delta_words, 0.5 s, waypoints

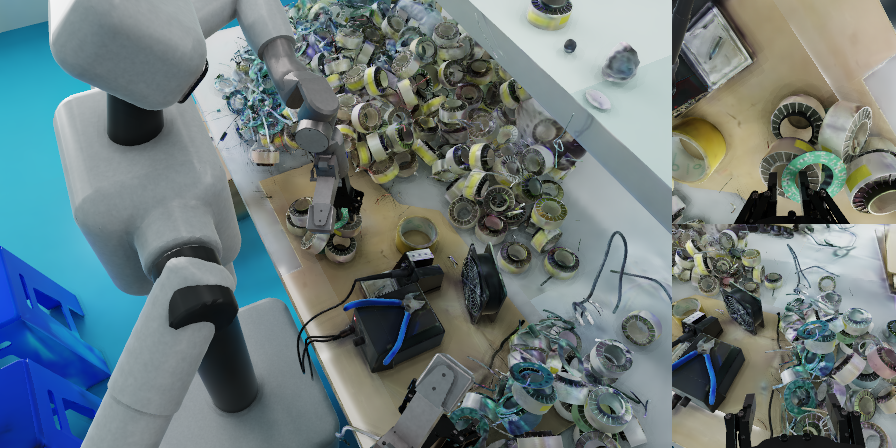R 155 761 254, 56 58 59, 72 0 -69, 70. L 21 925 709, 16 99 -1, -97 16 17, 21. Camera 1018, 0 80 60, 100 0 0

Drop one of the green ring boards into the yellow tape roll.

L down 1 close 13
